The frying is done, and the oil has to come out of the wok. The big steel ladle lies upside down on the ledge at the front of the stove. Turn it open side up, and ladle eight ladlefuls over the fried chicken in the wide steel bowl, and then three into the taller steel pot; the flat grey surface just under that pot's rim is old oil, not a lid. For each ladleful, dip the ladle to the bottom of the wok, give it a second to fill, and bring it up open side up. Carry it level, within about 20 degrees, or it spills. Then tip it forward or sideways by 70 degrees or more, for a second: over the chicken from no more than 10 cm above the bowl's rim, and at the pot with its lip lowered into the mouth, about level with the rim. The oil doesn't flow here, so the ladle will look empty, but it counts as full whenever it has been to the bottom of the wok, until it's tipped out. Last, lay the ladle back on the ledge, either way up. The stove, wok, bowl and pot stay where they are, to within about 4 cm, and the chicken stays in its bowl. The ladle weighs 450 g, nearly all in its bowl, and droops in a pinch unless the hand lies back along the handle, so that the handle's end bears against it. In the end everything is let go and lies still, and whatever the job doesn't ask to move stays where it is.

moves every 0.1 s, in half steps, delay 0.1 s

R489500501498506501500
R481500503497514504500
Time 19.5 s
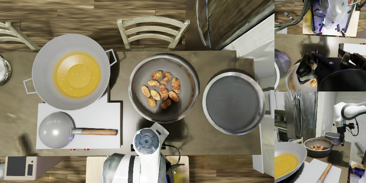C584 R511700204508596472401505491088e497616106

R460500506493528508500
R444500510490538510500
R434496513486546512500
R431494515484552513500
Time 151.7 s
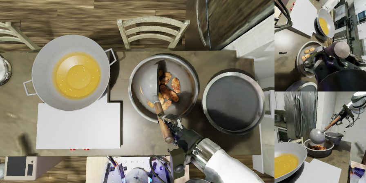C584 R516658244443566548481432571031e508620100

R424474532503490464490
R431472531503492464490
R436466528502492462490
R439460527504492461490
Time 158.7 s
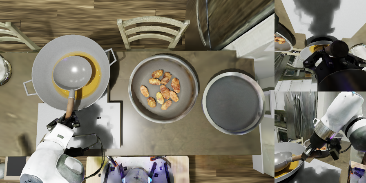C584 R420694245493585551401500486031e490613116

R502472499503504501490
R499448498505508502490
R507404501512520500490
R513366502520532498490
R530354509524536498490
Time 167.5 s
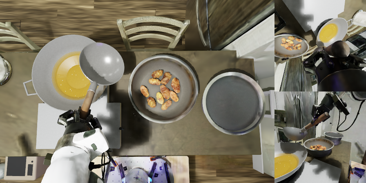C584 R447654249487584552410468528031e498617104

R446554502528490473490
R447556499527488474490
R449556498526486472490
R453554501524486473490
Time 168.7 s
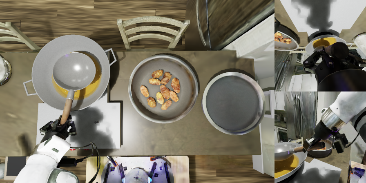C584 R420683242496581559400496499031e492616108

R501536518501482490490
R505534518500482491490
R505530518499484494490
R503524514498484496490
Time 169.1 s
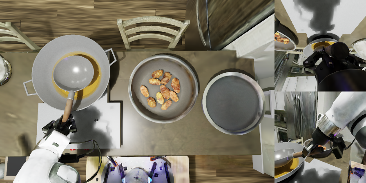C584 R420689243496584555400500493031e491614112

R502514512502488499490
R500510512503490501490
R498510513503492501490
R498512513502492499490
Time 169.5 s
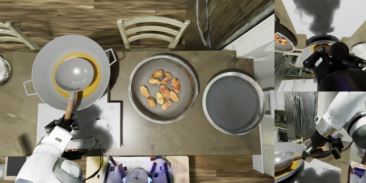C584 R420691243494585552401500489031e492613115

R498516513502492499490
R499518510502494499490
R498518508
R498516508
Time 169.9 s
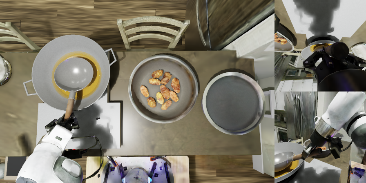C584 R420691244494586551401500489031e492613116

R499516507
R499516507
R501516506
R502514504
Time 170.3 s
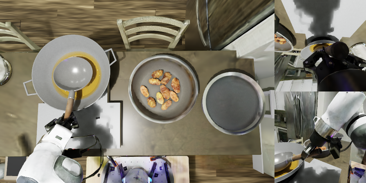C584 R419692245493585551401499487031e491613116

R505512502
R507510501
R508506498
R508504498
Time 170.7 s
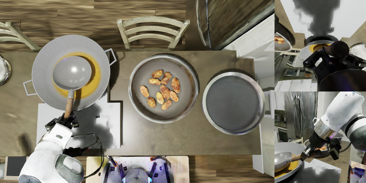C584 R419693245492585552401499486031e491613117

R508502498
R506502499
R506500499
R504498500
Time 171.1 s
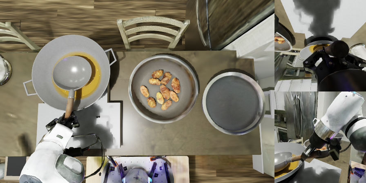C584 R419694245492585552401500486031e491613117

R504498500
R504498500
R504498500
R504498500
R504498500
R504498500
R504498500
R504498500
R504498500
R504498500
R504498498
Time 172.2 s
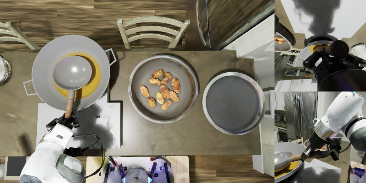C584 R419694245493585552401500487031e491613117

R504498498
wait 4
R502474499503504501490
R502450499505508502490
R513410502512516500490
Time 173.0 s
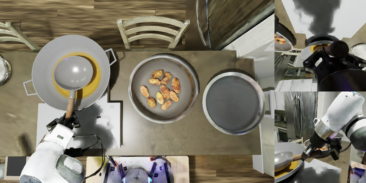C584 R420693244494585552401500488031e491613115

R521376509519522501490
R533368518522524502490
R540372523524522503490
R551394527523520501490
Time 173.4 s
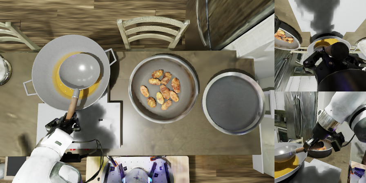C584 R428680245502582557400501502031e492615109

R558412527521520500490
R565426531518518499490
R569434530516518500490
R570440532516516500490
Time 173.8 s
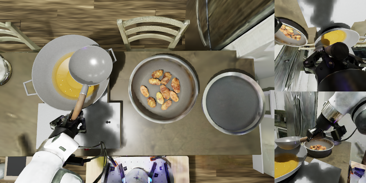C584 R441671249511578562401501516031e490618103

R574446530513516499490
R575450529512516500490
R574454528509514500490
R577458528509514500490
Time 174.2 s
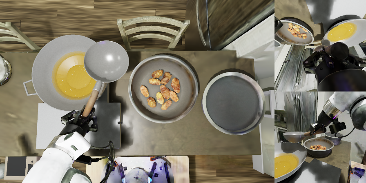C584 R455667252518577562404501526031e488619101

R577464528509516500490
R577468528509516500490
R579474527509516500490
R579476527507516501490
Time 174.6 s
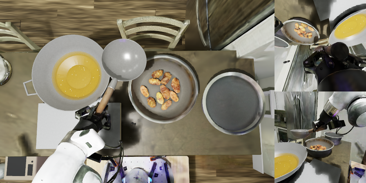C584 R467666255524576560407501536031e486620101

R579478527506516499490
R579478527508516498490
R581480526508518498490
R576482527508518498490
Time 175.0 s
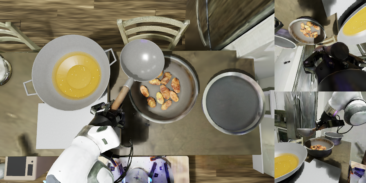C584 R482667257531576557412501547031e484619102

R578484526506518499490
R579484527506516499490
R577486528506516499490
R580490529506518499490
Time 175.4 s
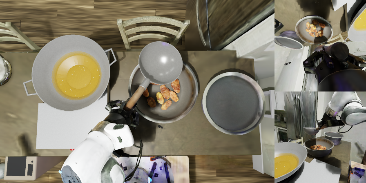C584 R496667257539576552418502558031e481619104

R580492529506518499490
R578492530506518499490
R578494530506516499490
R580494529506516499490
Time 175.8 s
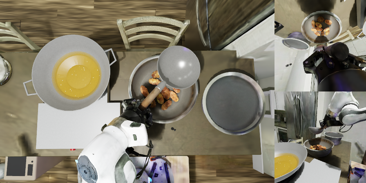C584 R511669257546576546427502568031e478618107

R578494530507516501490
R580496529509518500490
R580496529508518498490
R578496530508516498490
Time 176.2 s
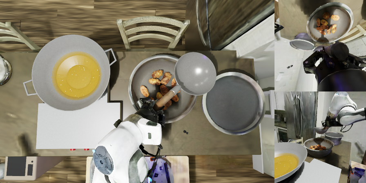C584 R527673255552576538439503579031e476617111

R580496529508516498490
R580496529508516498490
R580494529508516498490
R581496526509516500490
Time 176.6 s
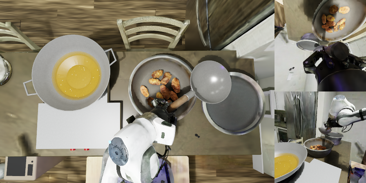C584 R539675253557576531449503586031e475616116

R581496526511516499490
R581496526511516499490
R581494522515516503490
R583494518517516506490
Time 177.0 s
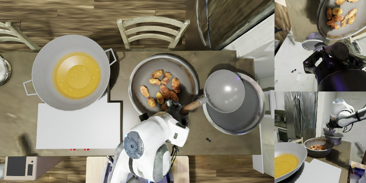C584 R554679249560576524463501593031e476615121

R581494515518516508490
R577486512525514516490
R572476511530510525490
R559460511535504535490
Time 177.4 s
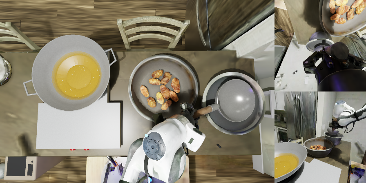C584 R566680244556580523476489596031e478614122

R548444512536498540490
R537430514537492542490
R529420516539490542490
R527416512539488542490
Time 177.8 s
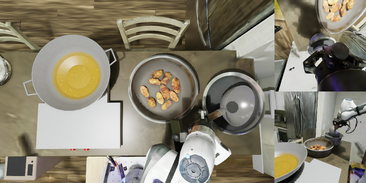C584 R574674240537586535484468594031e483614118

R529418507537488542490
R532420505537488542490
R537420505537488542490
R541422505537490542490
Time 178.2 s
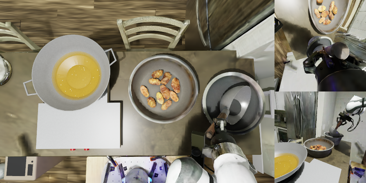C584 R579668236519586548493453588031e489614113

R544424505537490542490
R550428504537490542490
R553436510535490538490
R547446520528492526490
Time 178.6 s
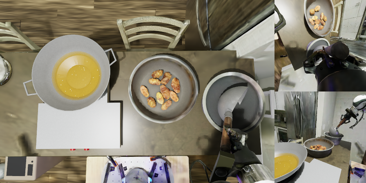C584 R585661230498579561505439579031e495615110

R546454525525494521490
R540456528523494517490
R538458527521494518490
R538460527519494514490
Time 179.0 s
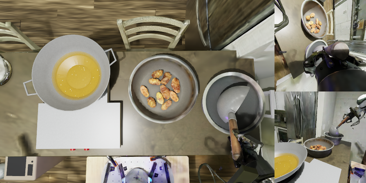C584 R589659227487573568513434574031e500614111

R534462529516496509490
R532464530517496506490
R530464529517496506490
R529464528517496506490
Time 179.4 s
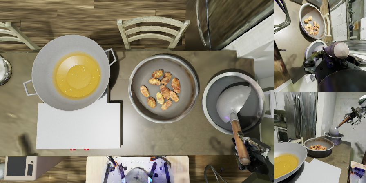C584 R592658226482568571518432571031e503614112

R531464527517496506490
R529464528516496505490
R525466532514496501490
R519468535511496499490
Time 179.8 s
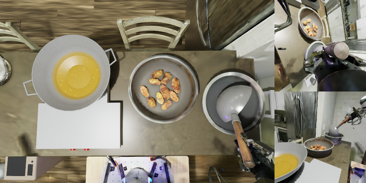C584 R594657225478564573522430568031e505614113

R516468537509496495490
R515468535509496495490
R515468535509496495490
R514474529507498496490
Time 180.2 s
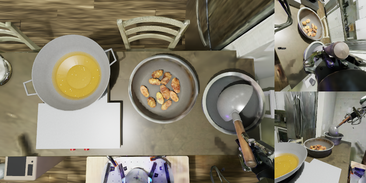C584 R594655227478563574521429567031e506614115

R511484519
R507494508
hold
hold
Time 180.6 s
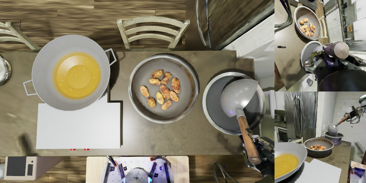C584 R596653230479562575519427566031e507613117

R498500496
R496500497
R495500498
R495500498
R484492509498496496490
R474486519496494493490
R453476535492488486490
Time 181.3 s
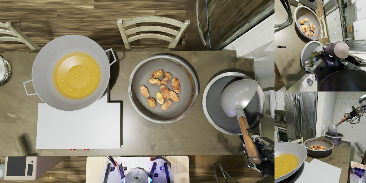C584 R595652231478563575517427566031e506613118

R436470546487484480490
R429468550484482475490
R427472549481484474490
R428476547481486474490
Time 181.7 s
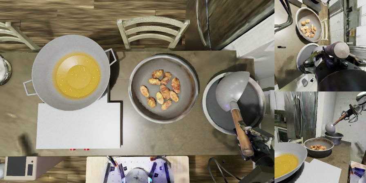C584 R585648239477569569503430571031e505613119

R430482543483488473490
R429488541485488472490
R428490539485488472490
R430492539486488471490
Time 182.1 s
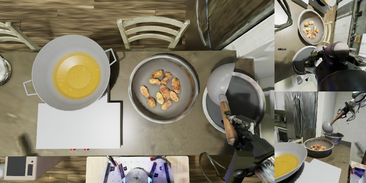C584 R572646246478576561487436576031e503612119

R430496539487488468490
R429498537489488467490
R431500536491490466490
R430502534492490465490
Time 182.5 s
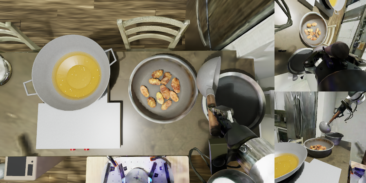C584 R557645253483583553469445578031e501612120

R429506532492490465490
R427510529495490466490
R427512524497488465490
R426512523496488463490
